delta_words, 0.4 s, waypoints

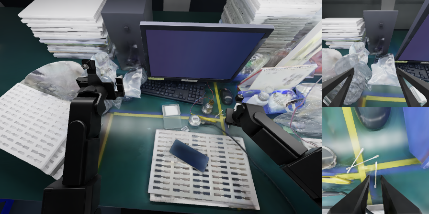R 335 593 254, 3 98 18, 98 1 -22, 26. L -201 368 336, 3 33 94, 100 0 -3, 99. Base. Camera 606, 0 87 50, 100 1 0

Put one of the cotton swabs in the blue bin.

R right 3 away 1 cw 1 close 26 L right 0 tipaway 0 B500500500
